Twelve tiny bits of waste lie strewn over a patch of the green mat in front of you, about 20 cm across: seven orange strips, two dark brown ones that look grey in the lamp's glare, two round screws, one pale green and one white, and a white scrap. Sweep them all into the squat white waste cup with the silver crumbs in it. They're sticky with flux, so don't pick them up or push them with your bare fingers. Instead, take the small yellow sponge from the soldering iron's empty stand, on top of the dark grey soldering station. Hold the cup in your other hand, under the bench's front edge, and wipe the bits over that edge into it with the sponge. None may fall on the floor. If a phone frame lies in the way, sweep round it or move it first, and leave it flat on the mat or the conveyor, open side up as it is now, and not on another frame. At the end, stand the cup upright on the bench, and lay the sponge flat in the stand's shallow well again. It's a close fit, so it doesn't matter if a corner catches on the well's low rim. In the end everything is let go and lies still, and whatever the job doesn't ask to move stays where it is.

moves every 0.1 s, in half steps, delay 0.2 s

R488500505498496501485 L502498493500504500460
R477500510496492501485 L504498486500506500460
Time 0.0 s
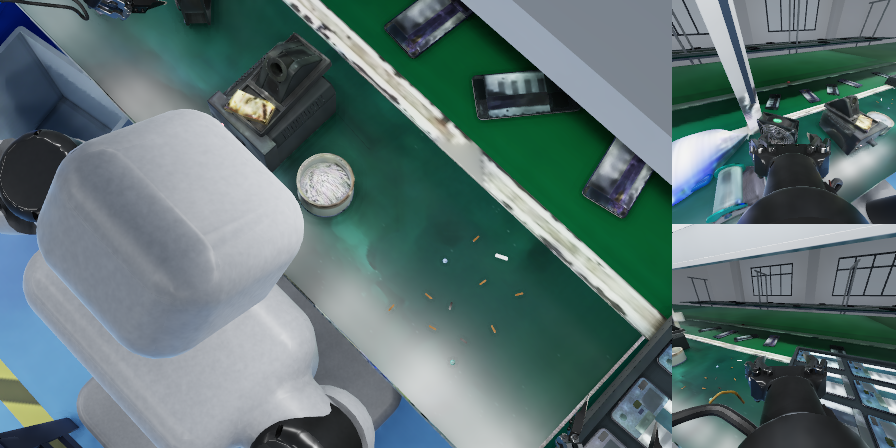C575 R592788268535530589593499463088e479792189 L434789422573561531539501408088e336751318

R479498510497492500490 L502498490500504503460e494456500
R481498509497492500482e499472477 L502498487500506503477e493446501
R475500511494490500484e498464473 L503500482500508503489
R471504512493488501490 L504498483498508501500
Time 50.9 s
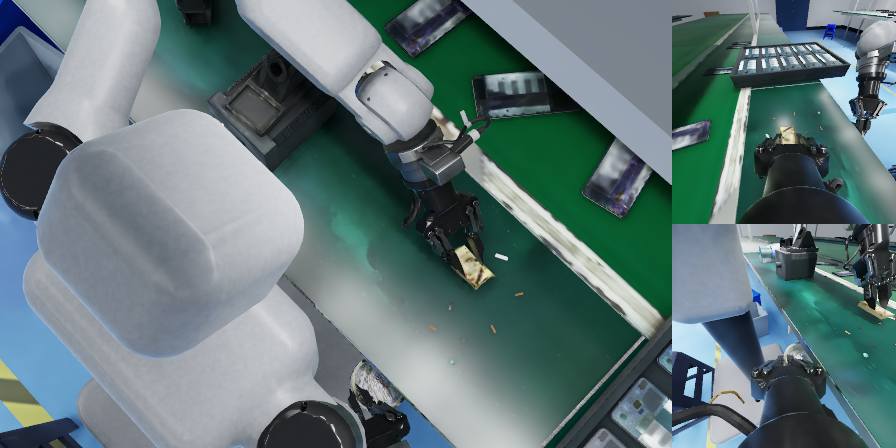C575 R507835279467567567590501543008e467752173 L551816319541572444419500441028e453722407

L526502520
L526502520
L527502519
L527502519
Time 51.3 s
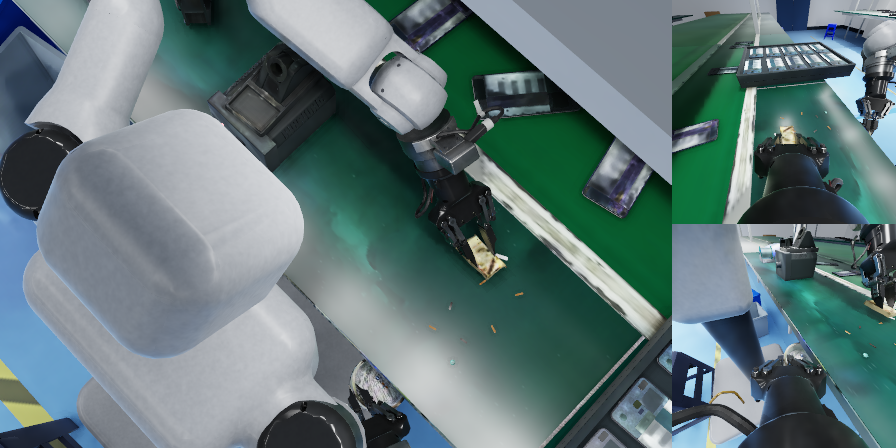C575 R507835279467567567590501543008e467752173 L556816323541572444419500441028e455722406

L523502517
L524504519
L524508519
L526508520
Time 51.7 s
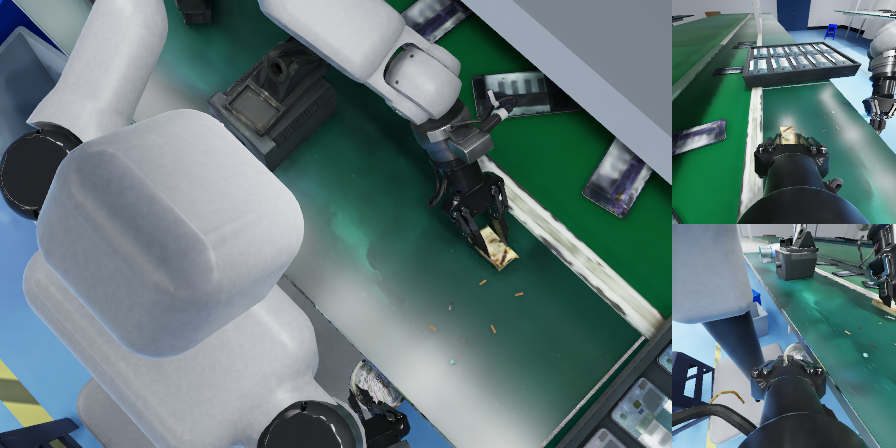C575 R507835279467567567590501543008e467752173 L561816326541572444419500441028e457722406

L523508520
L524508522
L515508514
L511518509e504522502
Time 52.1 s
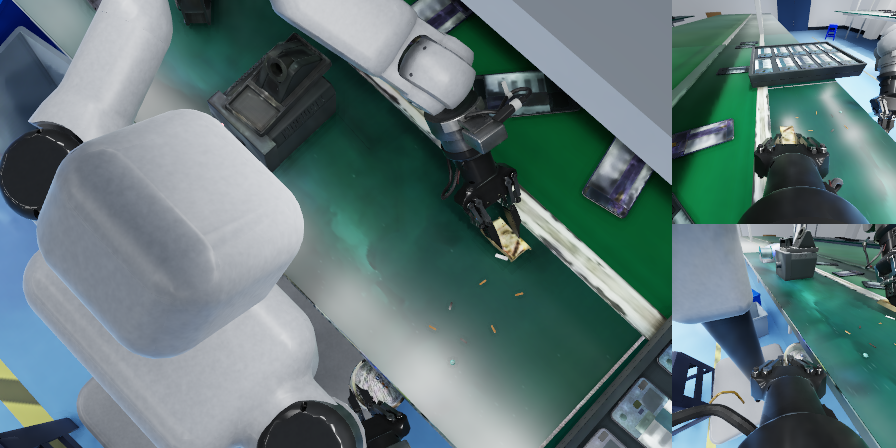C575 R507835279467567567590501543008e467752173 L565816330541571443419500441028e459724405

L509528508e507528502
L501524502
L496516495
L485510486
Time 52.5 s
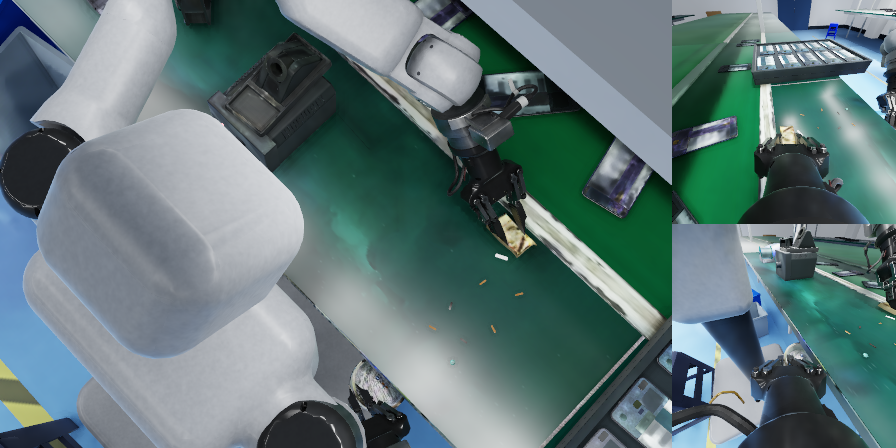C575 R507835279467567567590501543008e467752173 L567819331541572444419500441028e460726405

L479508481
L476506478
L481506485
L480506483
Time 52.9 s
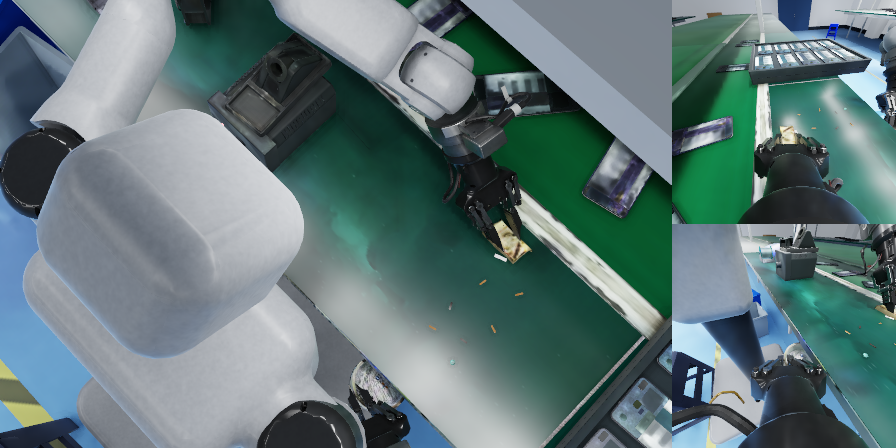C575 R507835279467567567590501543008e467752173 L565820329542571444420501441028e459727405

L477506480
L473506475e487510506
L471506475e487512506
L481506485
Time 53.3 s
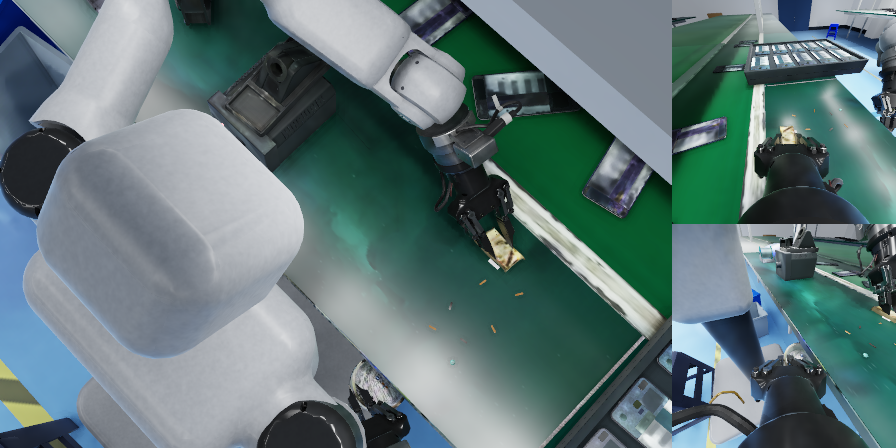C575 R507835279467567567590501543008e467752173 L561820325542572444420501441028e458727406

L480506483
L479506481
L473506475
L473506475
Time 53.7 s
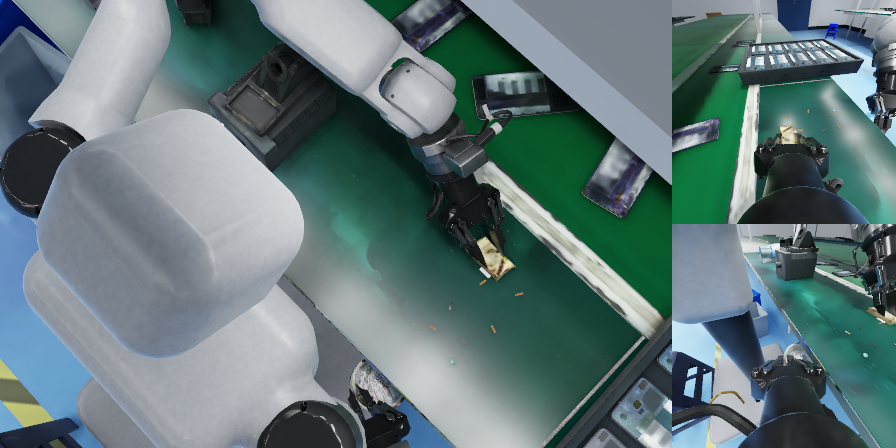C575 R507835279467567567590501543008e467752173 L559820322542571444420501441028e456728407

L480506483
L480506483
L479506481
L473506475
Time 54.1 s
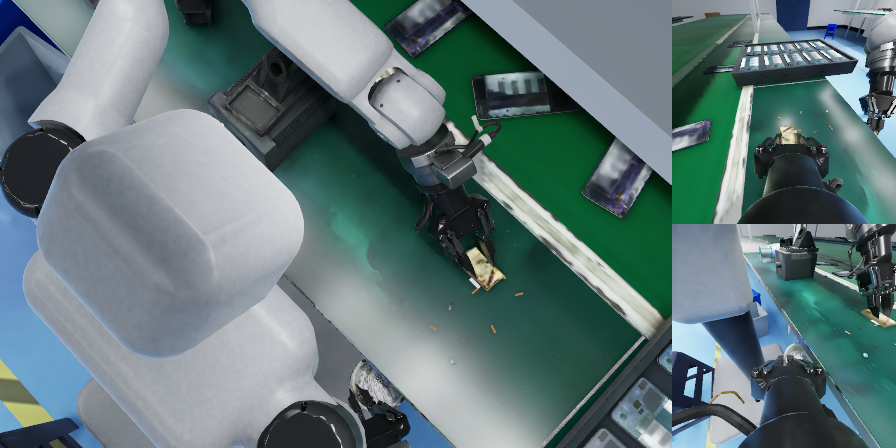C575 R507835279467567567590501543008e467752173 L555820318542571444420501441028e455728407

L472506474
L480506483
L480506483
L479506481
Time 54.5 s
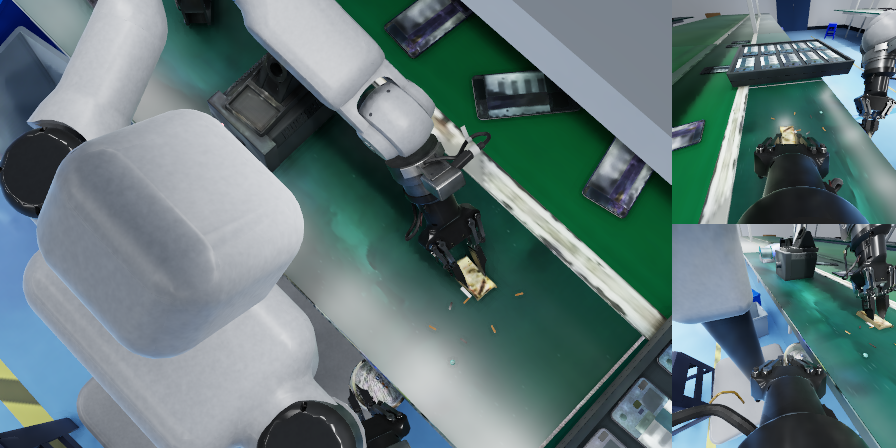C575 R507835279467567567590501543008e467752173 L551820315542571444419501441028e455729407

L473504475
L472506474
L480506483
L480506483
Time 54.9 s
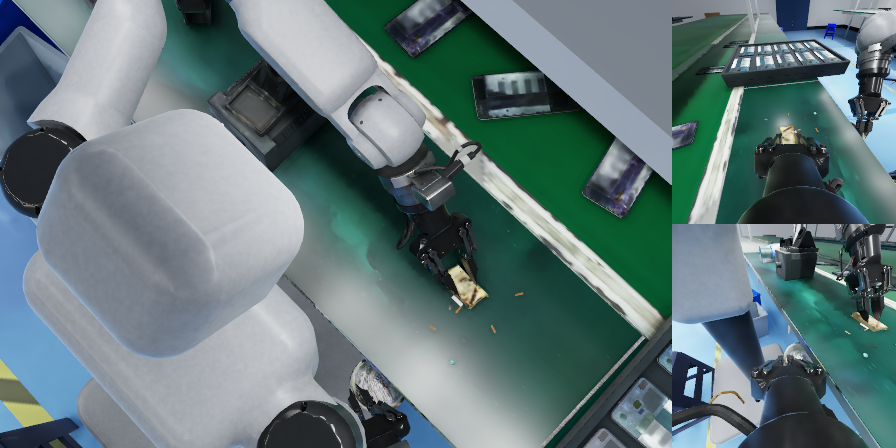C575 R507835279467567567590501543008e467752173 L548820311542571444420501441028e454729408

L479506481
L473504475
L471506475
L480506483
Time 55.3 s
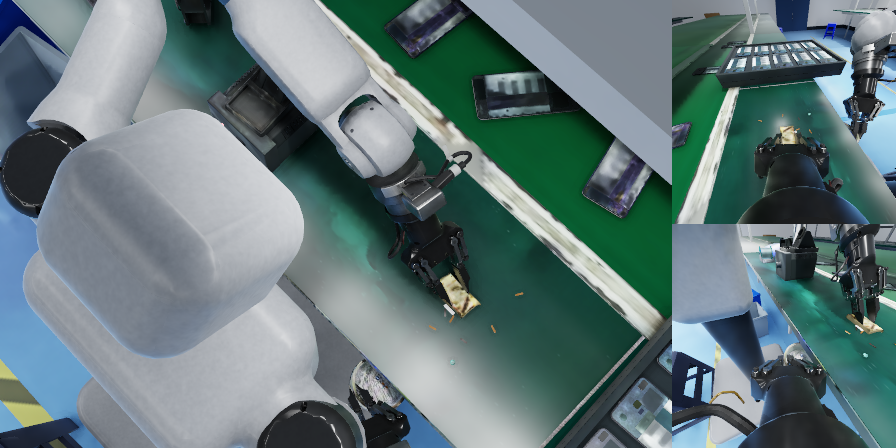C575 R507835279467567567590501543008e467752173 L545820307542571444420501441028e454730408

L480506483
L479506481
L472504474
L471506475
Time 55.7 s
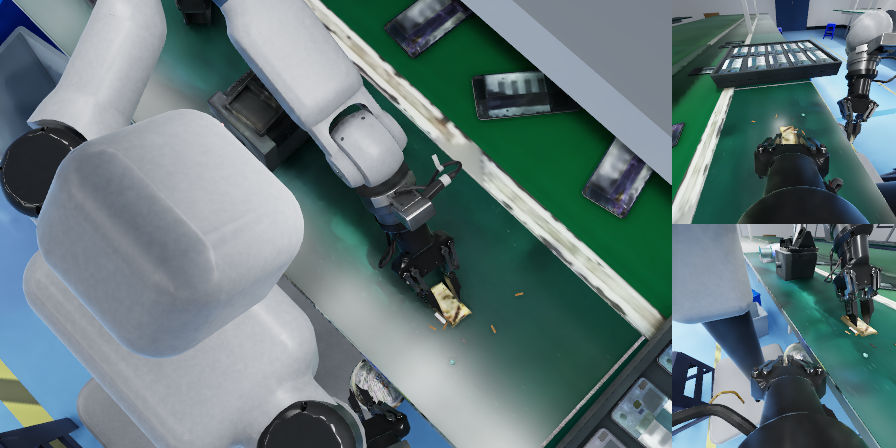C575 R507835279467567567590501543008e467752173 L542820304542571444420501440028e454730408

L479506481e506492498
L480506483e507492496
L477506483
L472504477
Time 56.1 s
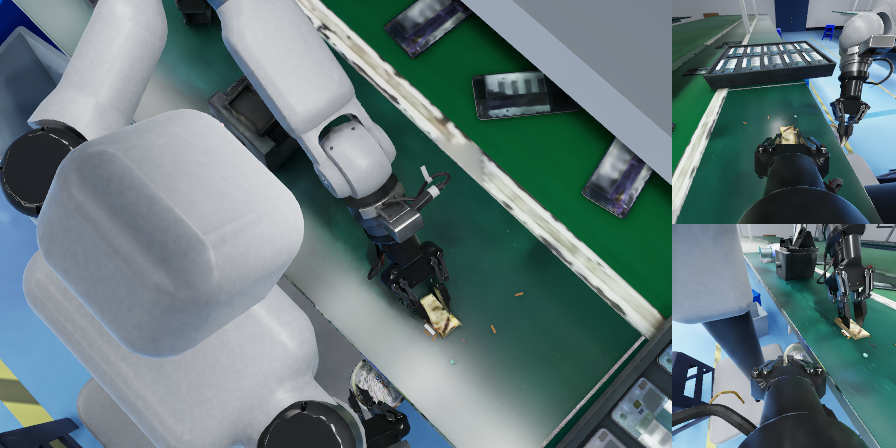C575 R507835279467567567590501543008e467752173 L538820301542571444420501440028e454730408

L471506475
L480506483
L480506483
L479506481
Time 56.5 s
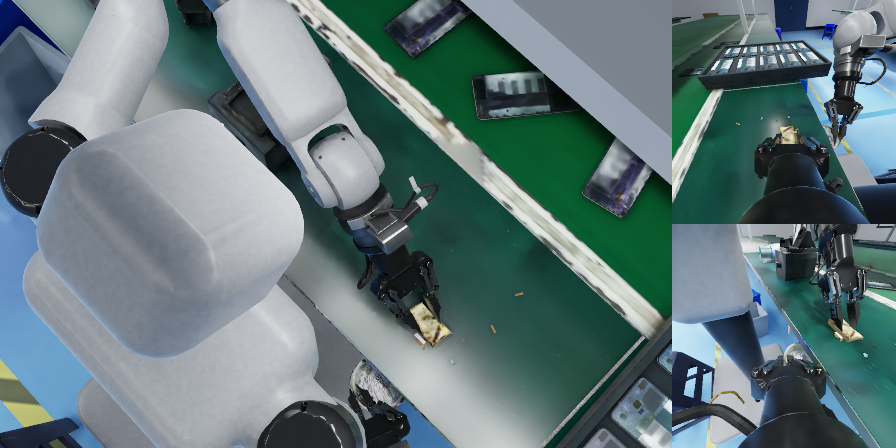C575 R507835279467567567590501543008e467752173 L534820297542571444419501441028e455730407

L472504474e512496495
L469506474e513496494
L472506477
L472506477
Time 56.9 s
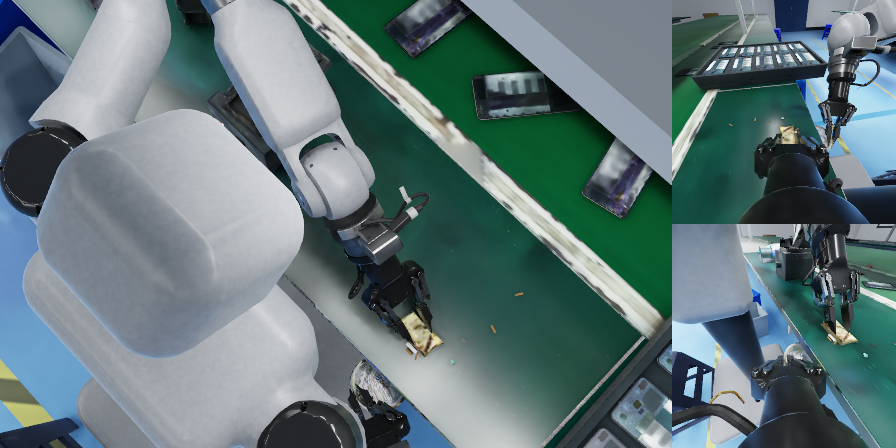C575 R507835279467567567590501543008e467752173 L531820293542571444420501440028e457730407

L471506475
L477506483
L477506483
L477506480
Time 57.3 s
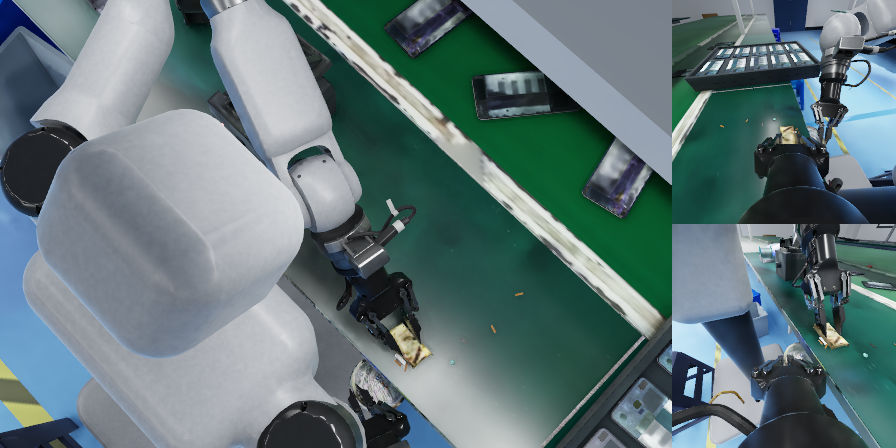C575 R507835279467567567590501543008e467752173 L527820289542571444420501441028e458731406

L475504477
L474504480
L477506483
L480506483
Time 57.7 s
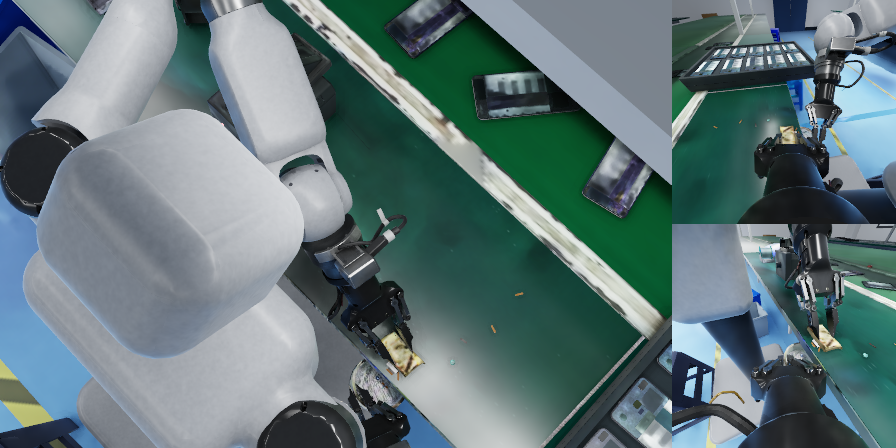C575 R507835279467567567590501543008e467752173 L524820286542571444420501440028e460732405

L481506485
L480504486
L481502487e507496496
L484500488e507494496
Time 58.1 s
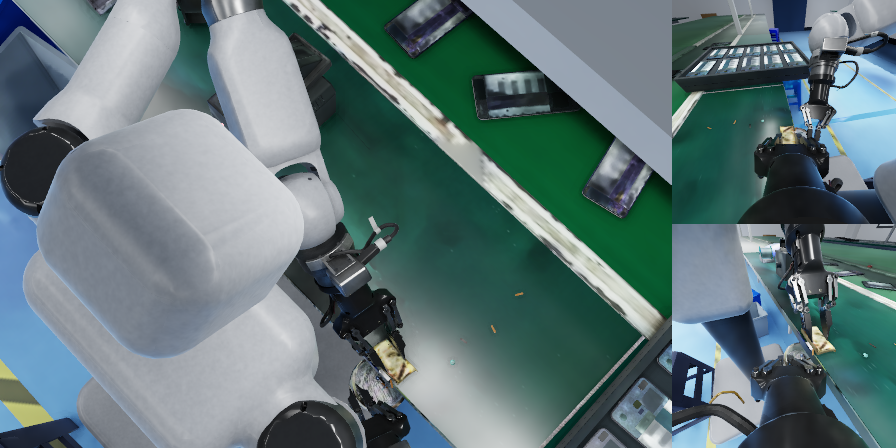C575 R507835279467567567590501543008e467752173 L522820284542571444420501440028e461733405

L488500492
L495496497
L497494500
L500492500
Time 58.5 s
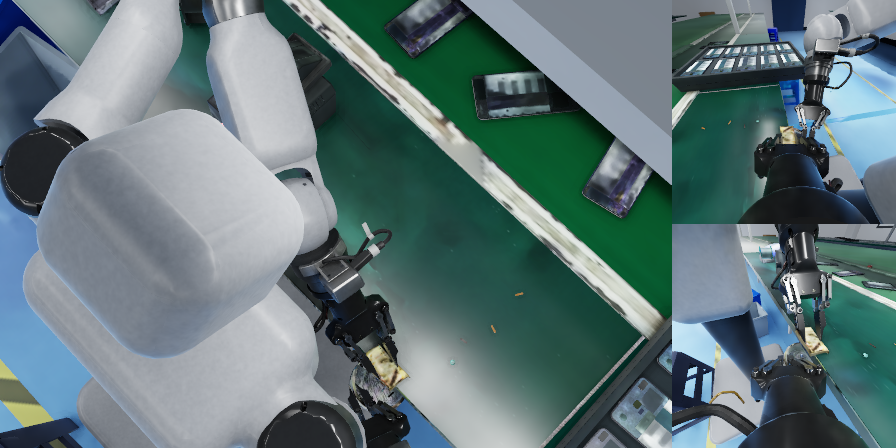C575 R507835279467567567590501543008e467752173 L519820282541572444419500441028e462733404

L500490500
L500490500
L503490500
L501492502
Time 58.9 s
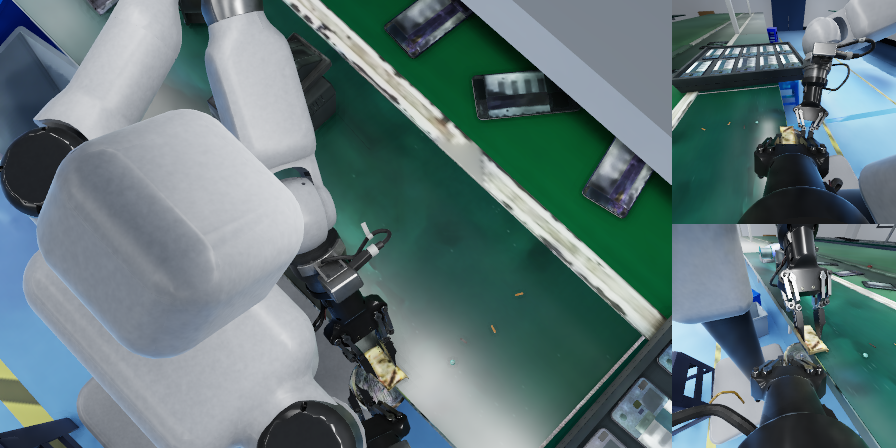C575 R507835279467567567590501543008e467752173 L519818282541572444419500441028e462732404

L501492502
L500492500
L500490500
L501490502e500482497
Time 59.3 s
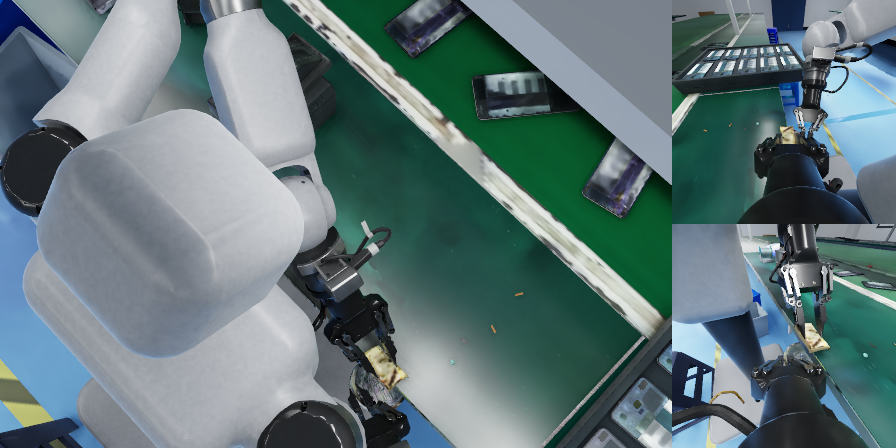C575 R507835279467567567590501543008e467752173 L519817282541572444419500441028e461730404

L501494502e502484499
hold
hold
hold
